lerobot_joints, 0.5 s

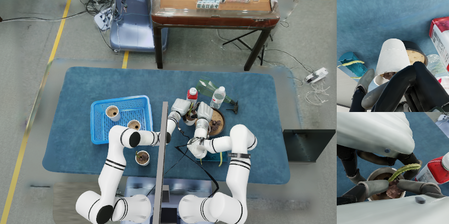R joints 74 -82 21 -106 17 86 -23, 480 -137 178, 29 61 -74, 91 -42 0, 12, tips -4 101 111, -18 109 144, -21 81 87, -36 80 73, -52 81 66. L joints -111 -93 0 -74 -17 42 30, 472 -115 154, -13 -50 -86, 96 -27 0, 71, tips 4 80 136, 16 141 148, 23 71 93, 31 80 72, 46 87 62. Camera 16 -29 1314, 38 2 -93, 1 -100 -2
{"right_j1.pos": 74.0, "right_j2.pos": -82.4, "right_j3.pos": 20.9, "right_j4.pos": -106.0, "right_j5.pos": 17.0, "right_j6.pos": 85.6, "right_j7.pos": -22.9, "right_grip.pos": 13, "right_thumb_x.pos": -4.2, "right_thumb_y.pos": 101.3, "right_thumb_z.pos": 110.6, "right_index_x.pos": -18.3, "right_index_y.pos": 109.4, "right_index_z.pos": 143.8, "right_middle_x.pos": -20.7, "right_middle_y.pos": 80.5, "right_middle_z.pos": 86.9, "right_ring_x.pos": -36.1, "right_ring_y.pos": 80.0, "right_ring_z.pos": 72.8, "right_little_x.pos": -52.3, "right_little_y.pos": 80.6, "right_little_z.pos": 66.3, "left_j1.pos": -111.2, "left_j2.pos": -93.3, "left_j3.pos": -0.4, "left_j4.pos": -74.1, "left_j5.pos": -17.1, "left_j6.pos": 41.6, "left_j7.pos": 30.4, "left_grip.pos": 75, "left_thumb_x.pos": 4.5, "left_thumb_y.pos": 79.6, "left_thumb_z.pos": 135.8, "left_index_x.pos": 16.3, "left_index_y.pos": 141.0, "left_index_z.pos": 148.2, "left_middle_x.pos": 22.9, "left_middle_y.pos": 70.6, "left_middle_z.pos": 92.6, "left_ring_x.pos": 30.7, "left_ring_y.pos": 80.4, "left_ring_z.pos": 72.1, "left_little_x.pos": 46.3, "left_little_y.pos": 87.4, "left_little_z.pos": 62.0}

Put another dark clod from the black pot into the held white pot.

{"right_j1.pos": 74.1, "right_j2.pos": -82.6, "right_j3.pos": 21.0, "right_j4.pos": -105.8, "right_j5.pos": 17.4, "right_j6.pos": 85.8, "right_j7.pos": -22.9, "right_grip.pos": 32, "right_thumb_x.pos": -4.9, "right_thumb_y.pos": 99.8, "right_thumb_z.pos": 114.7, "right_index_x.pos": -18.9, "right_index_y.pos": 115.5, "right_index_z.pos": 146.3, "right_middle_x.pos": -20.7, "right_middle_y.pos": 80.5, "right_middle_z.pos": 86.9, "right_ring_x.pos": -36.1, "right_ring_y.pos": 80.0, "right_ring_z.pos": 72.8, "right_little_x.pos": -52.3, "right_little_y.pos": 80.6, "right_little_z.pos": 66.2, "left_j1.pos": -111.2, "left_j2.pos": -93.3, "left_j3.pos": -0.4, "left_j4.pos": -74.1, "left_j5.pos": -17.1, "left_j6.pos": 41.6, "left_j7.pos": 30.4, "left_grip.pos": 47, "left_thumb_x.pos": 4.5, "left_thumb_y.pos": 79.4, "left_thumb_z.pos": 135.9, "left_index_x.pos": 16.4, "left_index_y.pos": 140.4, "left_index_z.pos": 148.3, "left_middle_x.pos": 22.9, "left_middle_y.pos": 70.6, "left_middle_z.pos": 92.6, "left_ring_x.pos": 30.7, "left_ring_y.pos": 80.4, "left_ring_z.pos": 72.1, "left_little_x.pos": 46.3, "left_little_y.pos": 87.4, "left_little_z.pos": 62.0}
